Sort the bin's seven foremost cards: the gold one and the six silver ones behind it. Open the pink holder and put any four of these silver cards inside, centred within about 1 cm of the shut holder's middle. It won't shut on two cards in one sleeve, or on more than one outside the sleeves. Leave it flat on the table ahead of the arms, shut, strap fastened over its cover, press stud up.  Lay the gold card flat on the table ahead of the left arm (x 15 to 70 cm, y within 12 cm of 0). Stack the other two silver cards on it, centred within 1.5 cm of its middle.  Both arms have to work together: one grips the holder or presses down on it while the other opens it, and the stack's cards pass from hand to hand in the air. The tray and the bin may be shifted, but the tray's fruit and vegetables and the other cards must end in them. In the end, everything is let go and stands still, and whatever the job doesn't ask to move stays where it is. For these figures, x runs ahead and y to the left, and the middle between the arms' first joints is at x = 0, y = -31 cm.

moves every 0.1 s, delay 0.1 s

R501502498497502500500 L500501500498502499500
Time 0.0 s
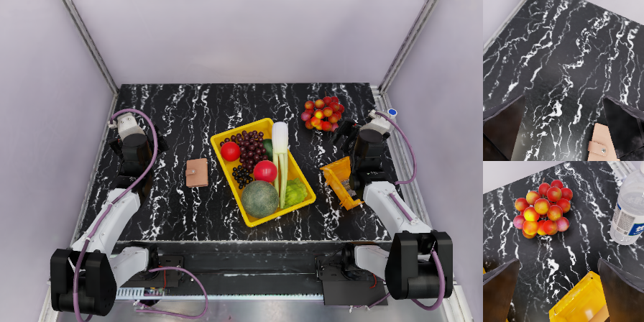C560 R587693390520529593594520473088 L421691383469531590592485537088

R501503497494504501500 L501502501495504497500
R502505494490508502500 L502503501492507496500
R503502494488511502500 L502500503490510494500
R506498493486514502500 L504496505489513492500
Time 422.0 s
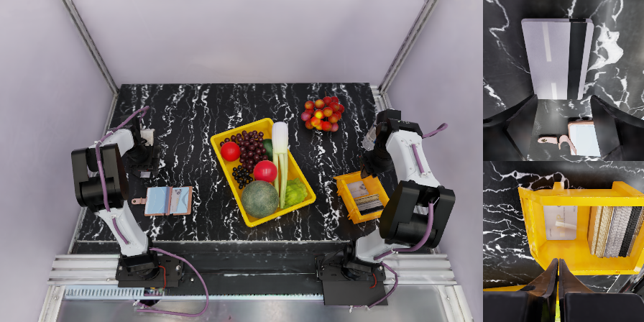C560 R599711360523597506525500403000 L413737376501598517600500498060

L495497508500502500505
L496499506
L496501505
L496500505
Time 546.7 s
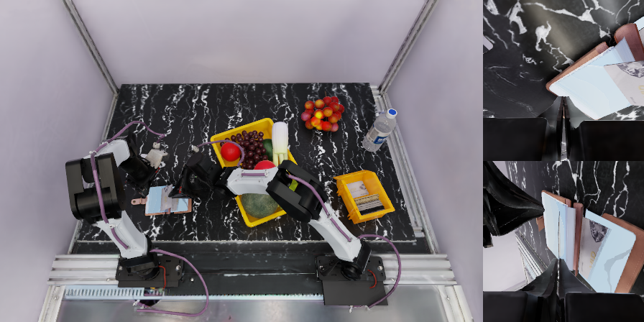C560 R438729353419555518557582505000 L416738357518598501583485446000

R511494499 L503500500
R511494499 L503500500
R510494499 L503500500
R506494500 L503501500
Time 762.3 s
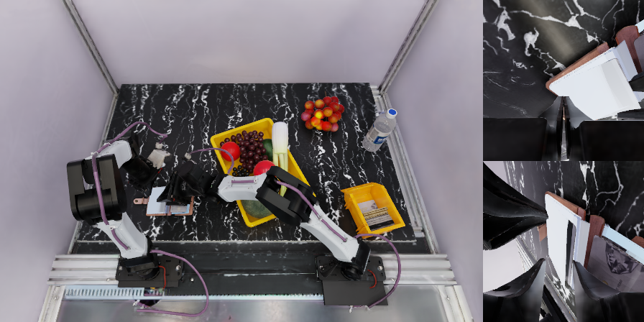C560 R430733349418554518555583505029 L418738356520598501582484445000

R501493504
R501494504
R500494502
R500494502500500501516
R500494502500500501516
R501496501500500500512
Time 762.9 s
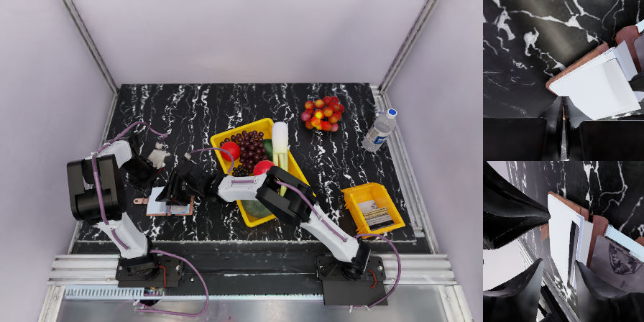C560 R429732349417552518554584505039 L418738356520598501582484445000

R503500501
R503501501
R503501501
R507500501
R511500501
R516500501
R520499502
R521499502
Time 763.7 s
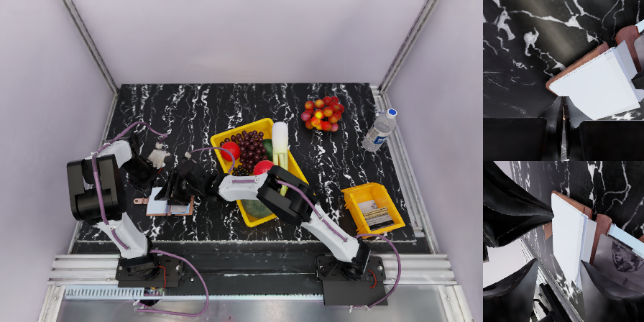C560 R431731350417552518554584504045 L418738356520598501582484445000

R519498502
R514500500
R510501498
R507502497
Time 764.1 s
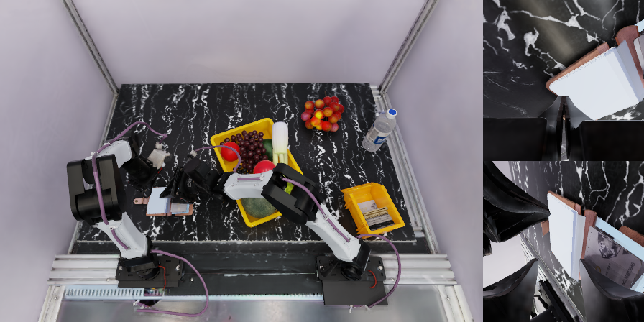C560 R435730351417553519554584503045 L418738356520598501582484445000

R506503497
R506503497
R506503497
R505503498
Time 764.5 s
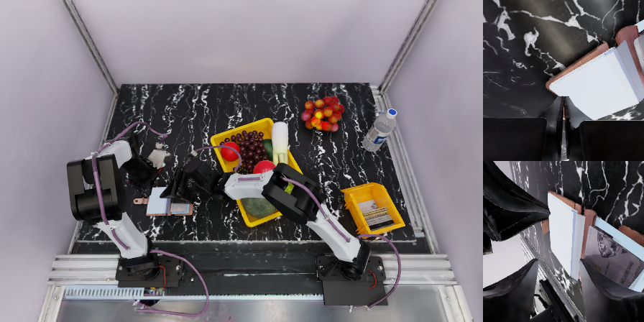C560 R435730351417552519554584503045 L418738356520598501582484445000

R503503498
R502503499
R501503499
R501503499
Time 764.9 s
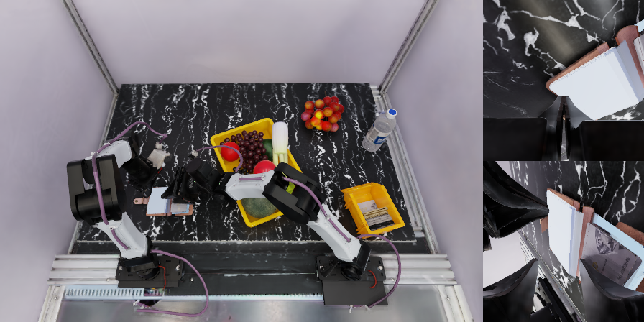C560 R436730350417552519554584505045 L418738356520598501582484445000

R501503499
R501503500
R501503500
R501503500
R501503499
R501502499
R501503500
R501502500
R503497501500502496500
R504491503500505493500
R509488505500506488500
R511483506500507485500
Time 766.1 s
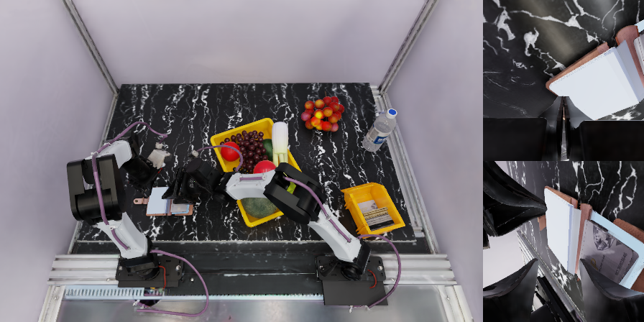C560 R437730350419555518557582504045 L418738356520598501582484445000

R513482507502506481500
R516481507503504479500
R518481506503503480508
R521483505504502481507
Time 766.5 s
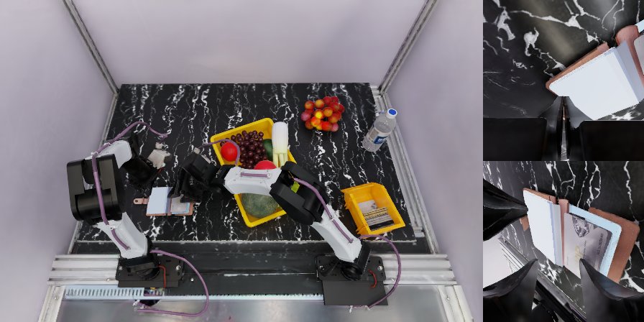C560 R443730351432570520572570500046 L418738356520598501582484445000

R522486504503502485510 L501494499
R522489505504502488505 L501487499
R517488506504502492507 L499481500499496499500
R513485509505502495500 L497475500498492498500
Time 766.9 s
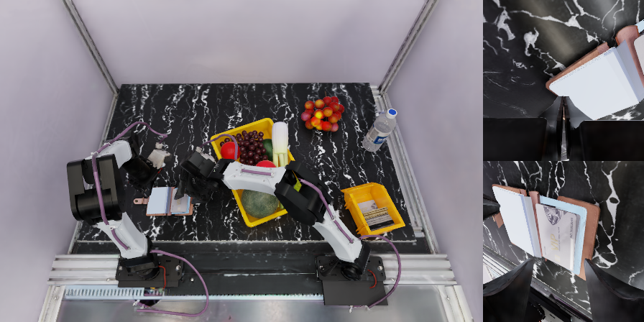C560 R450731350445582519583555501057 L418738356520598500582484445000

R506484510505502498500 L494474503497486495500
R502484509504502500500 L491476505497481493500
R498485508504502501500 L491481504495477492500
R496485508504502502500 L493484502493476491500
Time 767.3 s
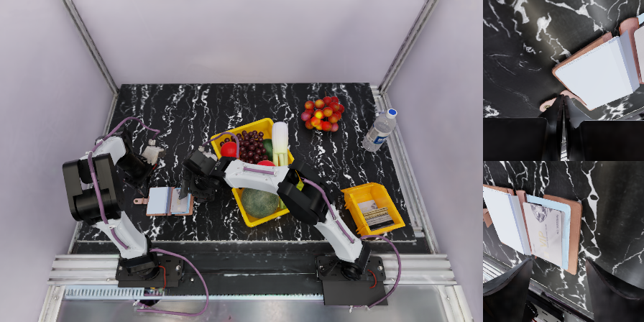C560 R454731350450584519586551501059 L415734356523597500586479454000

R495484508504502503500 L495485502493477491500
R494483509504503503500 L495484503494478491500
R494484508504502503500 L496483503495479491500
R493485507503502503500 L497483503496481492500
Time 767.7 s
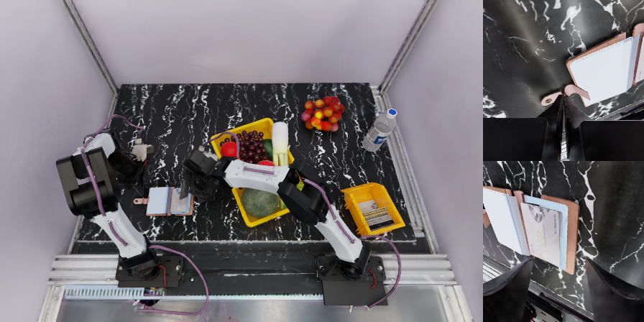C560 R454730351450584521586550502059 L412733356531595498592469474000

R494488505502501503500 L497483504496482492500
R495492503 L498484504497483493500
R498497501 L498484504497485494500
L498485504497486494500
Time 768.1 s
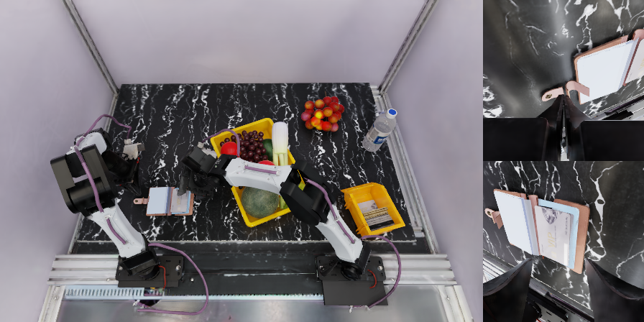C560 R453727352449583523585552502059 L410732356537593499592463489000

L499485504498488495500
L498485505499489495500
L500486504499491497500
L500486505500494498500
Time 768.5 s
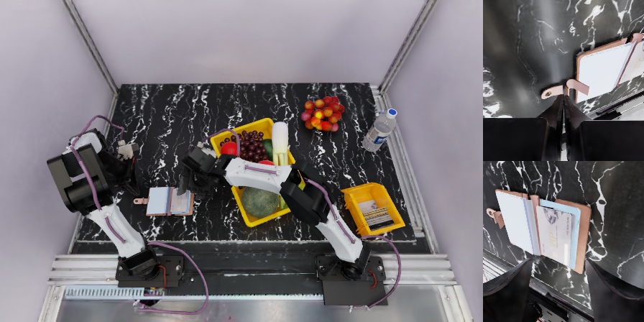C560 R453727352448582523585553502059 L410732356541591500591459499000

L501487505500495499500
L501487505501496499500
R499502499 L501487505501496499500
R499502499 L500487505501497499500
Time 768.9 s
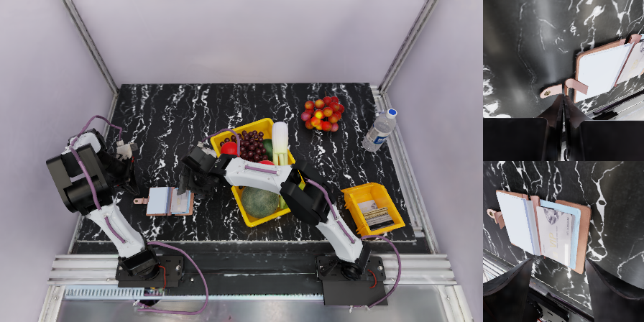C560 R453727353448582523585553502059 L410731356542591500591458501000

L500488504
R500502499 L500491502
R500502499 L500495500
R500503499 L500496499
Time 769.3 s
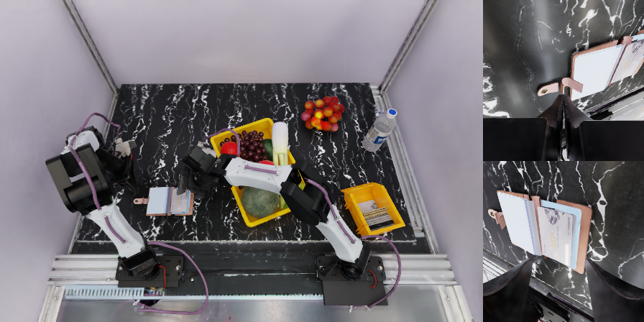C560 R453726353448582524585553502059 L410729357543590501590457503000

R500502499 L499497501
R500502499 L499497501
R500502499 L499497501
R500502499 L499497502
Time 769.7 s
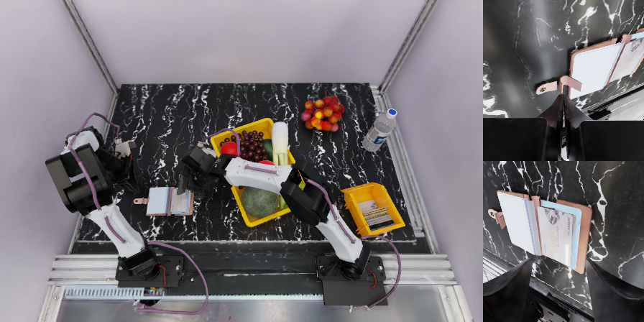C560 R453726353448582524585553502059 L410729357544590501590456504000

R500502499 L499498501
R500502499
R500502499
R500502499
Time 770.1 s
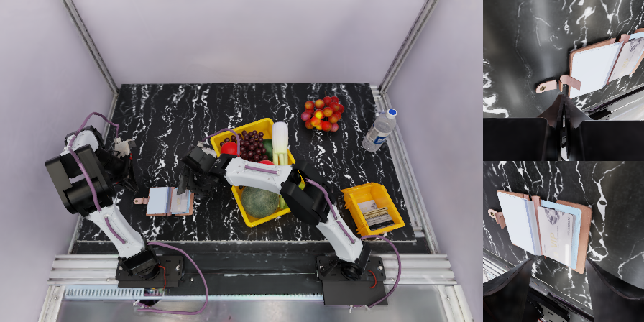C560 R453726353448582524585553502059 L410728357543590502590457503000

R500502499
R501505499 L499503495500500499500
R502507499 L498505490500500497500
R502511499 L497507485500499495500
R502514499 L498509481500500493500
R503515499 L501509481500501493500
R504516498 L503508483500502493500
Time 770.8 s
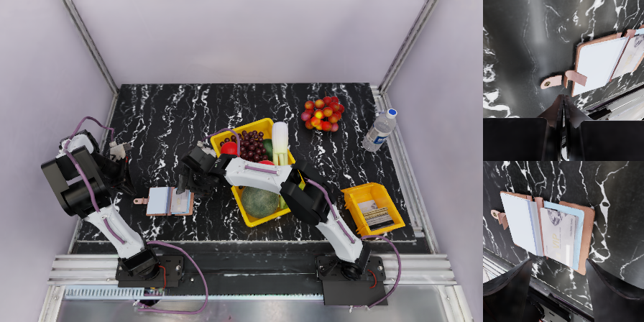C560 R452726353447581524584554502059 L408729354546589504589454507000

R505515498 L505506488500503495500
R505514498 L505505491500503496500
R506515498 L506508493499503497500
R506515498 L506512493499503497500
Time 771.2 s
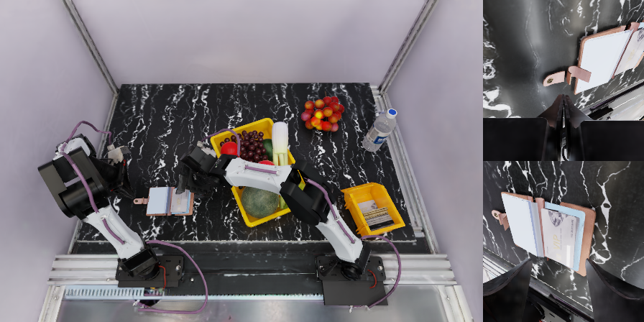C560 R452726353447581524584554502059 L407730353548587505587452506000

R505513498 L506515493499502497500
R503508499 L505518494499502498500
R501506500 L504520495
R501505500 L503522496
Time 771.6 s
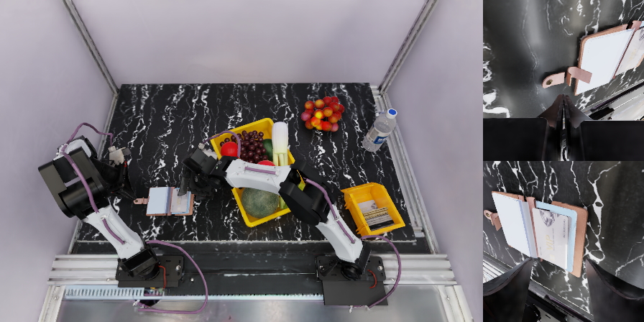C560 R453729353448582524585553502059 L408731352549587505587451505000

R501504500 L503523496498502498500
R501503500 L503524496498502498500
R501503500 L504522495497502497500
L505519493497502497500
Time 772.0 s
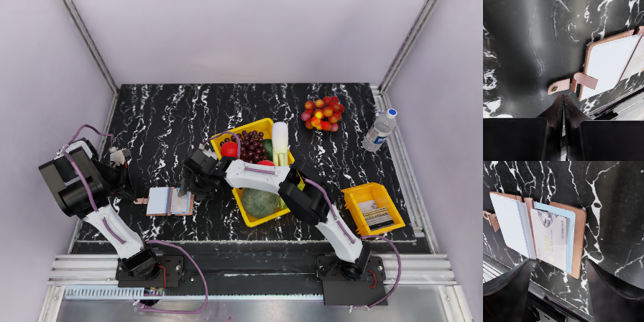C560 R453729353448582524585553502059 L407734352548588506587452505000

L505515493497502497500
L505514493497502497500
L505513493497502497500
L505513493497502497500
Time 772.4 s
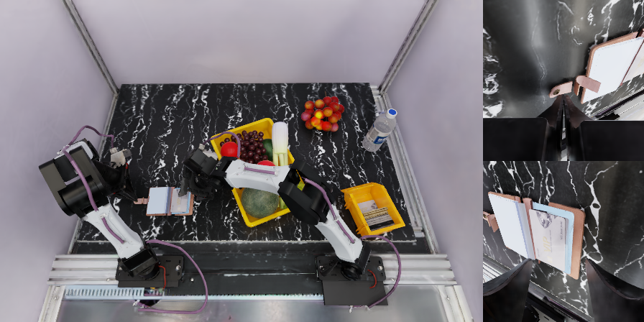C560 R453730353448582524585553502059 L407735352548587506587452504000

L505512493497502497500
L503508496
L503504497
L502504497
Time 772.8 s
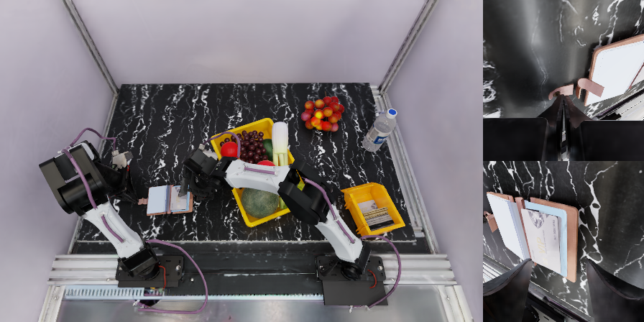C560 R453730353448582524585553502059 L408737351550587504587450504000

L502504497
L502504497
L502504497
L502504497
L502504497
L502504497
L502504497
L502504497
R499501500 L502504497
R498503500 L502504497
R497505500 L502504497
R496505500 L502504497
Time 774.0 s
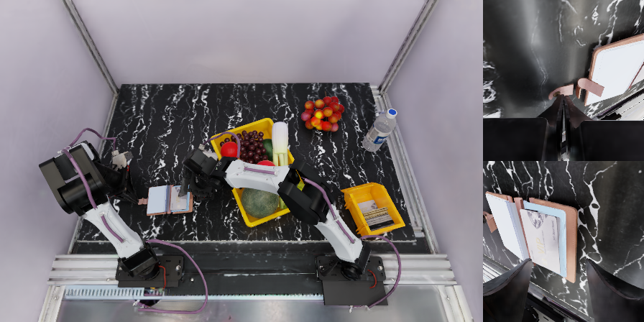C560 R453731353449583523585552502059 L408737351550586504586450504000

R495502500 L502504497
R495498500 L502504497
R490495500501500503500 L502504497
R487494500501500504500 L502504497
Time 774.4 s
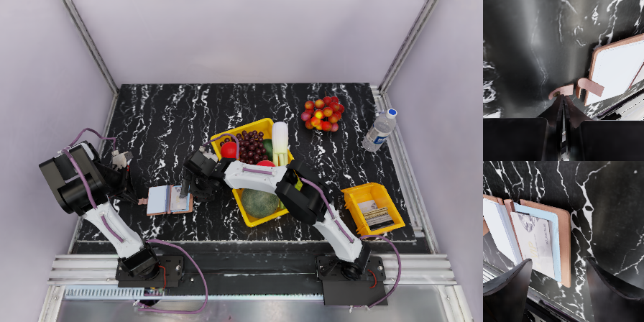C560 R454733352450583523586551501059 L408737351550586504586450504000

R483493499501500505500 L502504497
R480492499501500506500 L502504497
R482491499501500505500 L502504497
R484492499501501505500 L502504497
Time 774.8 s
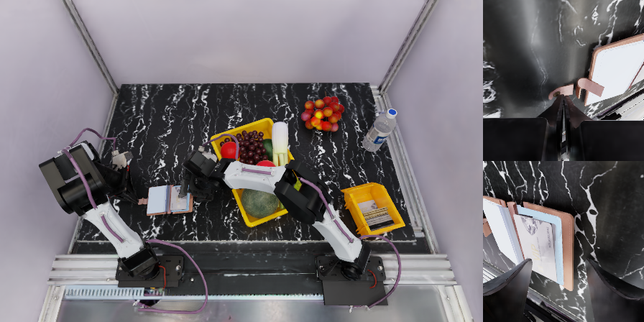C560 R452733353448582523585553501059 L408737351550586504586450504000

R487487499500501506500 L502504497
R487482498500500508500 L502504497
R486478497500500510500 L502504497
R486474496501500511500 L502504497
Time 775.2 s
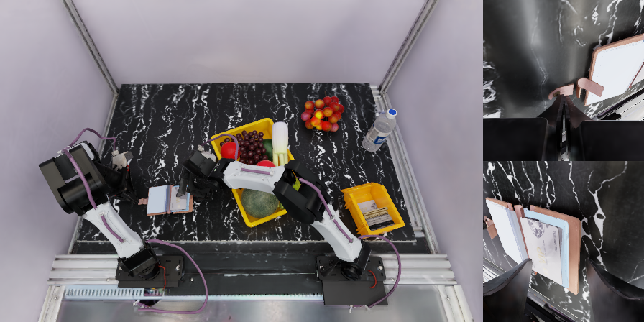C560 R451733354446581524583555501059 L408737351550586504586450504000

R485470495500500512500 L502504497
R482463495501500513500 L502504497
R478459495501500513500 L502504497
R474455495501500514500 L502504497
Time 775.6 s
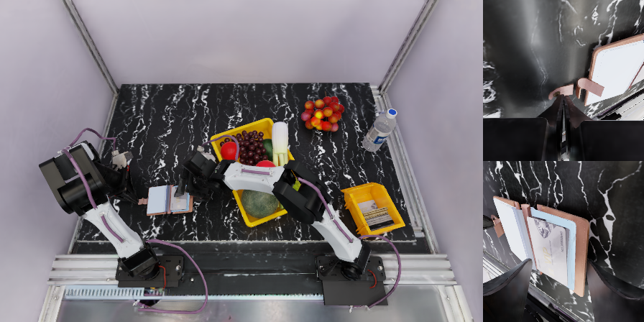C560 R449732353442578523581559501059 L408737351550586504586450504000

R469454496502500514496 L502504497
R461451496502500515495 L502504497
R452449495502500516500 L502504497
R446453494502499516500 L502504497
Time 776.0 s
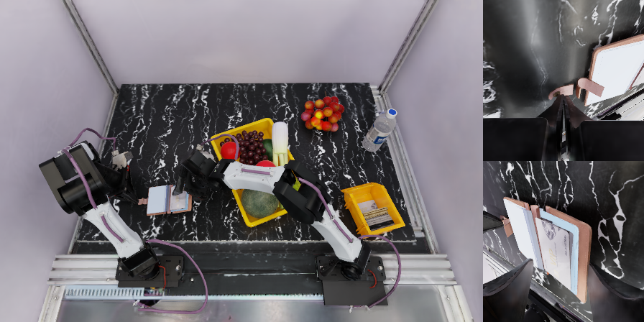C560 R446729354439576524578563500056 L408737351550586504586450504000

R450470491501499513500 L502504497
R457484490499499510500 L502504497
R462492492499500508500 L502504497
R463491493499500508500 L502504497
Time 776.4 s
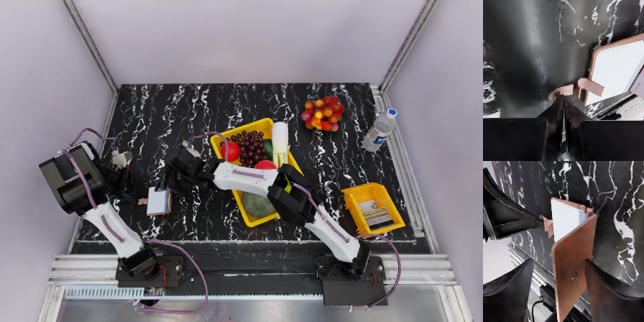C560 R433723353432569524572570501056 L408737351550586504586450504000

R466489493500500507495 L502504497
R469490492501500507494 L502504498
R475492491500500506495 L502498497
R476491491501500507505 L502492497
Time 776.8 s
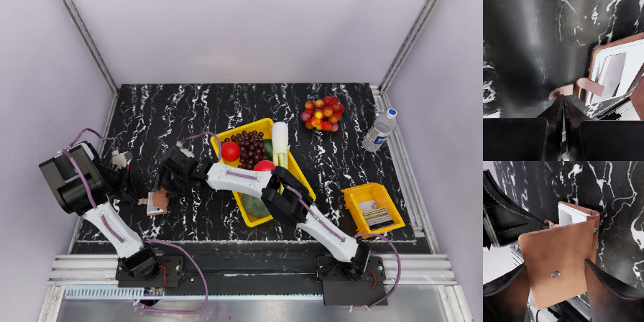C560 R429724354432570523572570501055 L408737351550586504586449504000

R481495491501500508490 L501487497499500500514
R485499491501500508490 L500482497499500500506
R489503491502500508490 L497480497499500496513
R492504492502500509470 L491483496499501495505
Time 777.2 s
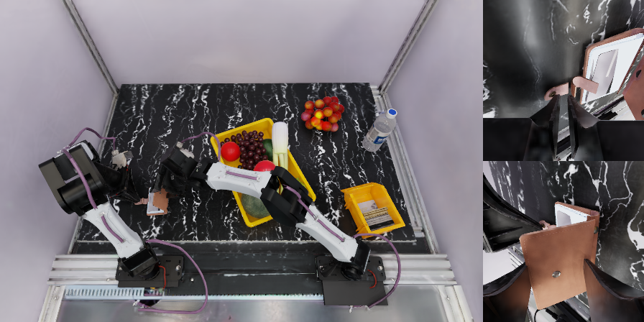C560 R429726354432570523572570500052 L409735351552585504585447504007

R498505491501500507461 L489485497499501493517
R505512491500500503466 L487485501500500492511
R506519491499500500483 L490485501501501493515
R502507493 L493485501501501493508
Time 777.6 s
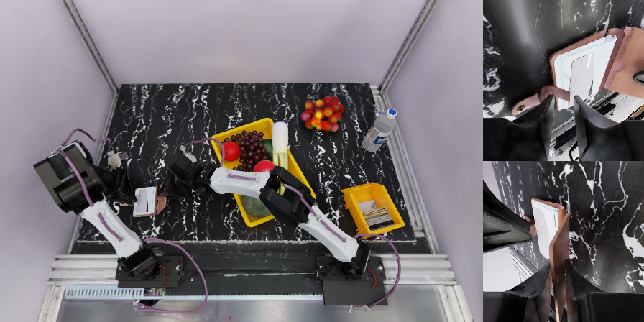C560 R431730353430567523569572500011 L406734350558582503582442505023

R495494497502500505500 L496485501501500495505
R500500500500500500500 L500500500500500500500
R500500500 L500500500500500500500
hold
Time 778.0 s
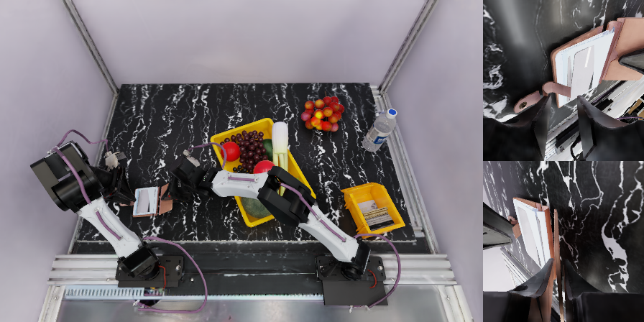C560 R432734352430567523569572500009 L405734350562578503578438505029

R499498499 L498499501
R499498499 L497498502
R499498499 L497498502
R499498499500500500507 L497491502
R499498499500500500507 L498484502
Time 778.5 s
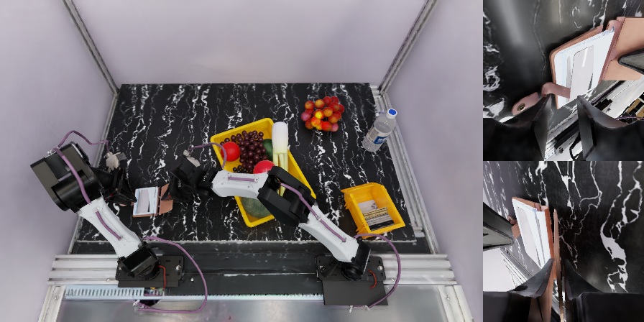C560 R432734352430568523570572500009 L406734349563578503578437505029

R499493499501500502512 L497484508500500505490
R499488500502500504507 L496483513500499509490
R500484500502499505511 L495486518500498513481
R502480500502499506507 L495489521500497516488
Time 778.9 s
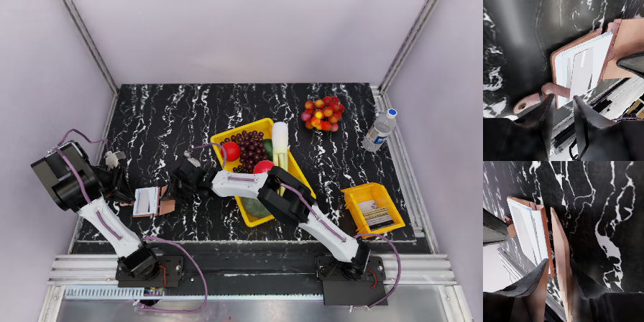C560 R433735352431569522571571499022 L405733351561579502579439505019

R503476500503499505514 L492490522501497517484
R505473500502499504510 L490490522502496517492
R506470501502500502517 L489489518503496513500
R507469501502500501511 L490488514503497511500
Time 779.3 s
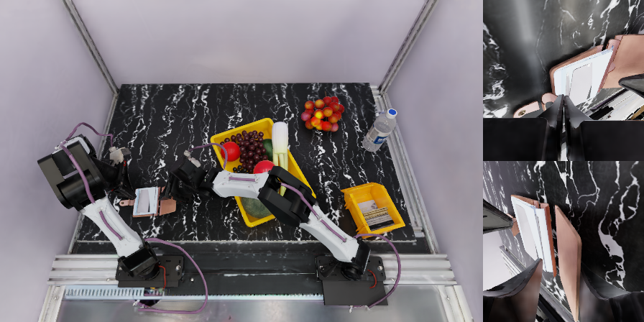C560 R433734351430568522569572500037 L406734354553585501584447507000

R507466501502500501516 L491487511503497508500
R506465502502500500510 L492486509503498507500
R504466503502500502507 L492485509504499507500
R502468504503500503500 L493485509504499507500
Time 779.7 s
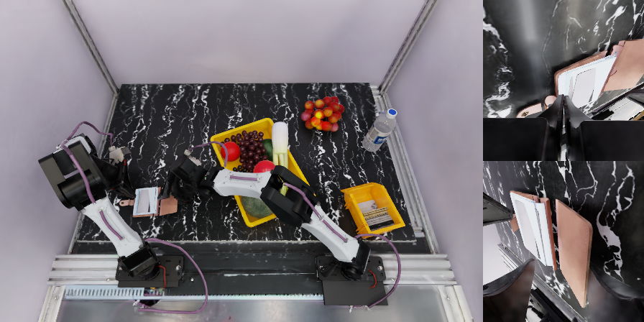C560 R434733351432570521572570500054 L405735355551586501586449509000

R500468505503501504500 L494487508504499506500
R499467505503501505500 L496491505502499503500
R499467505503501505500 L499498501
R499467505504501505500 L500503499
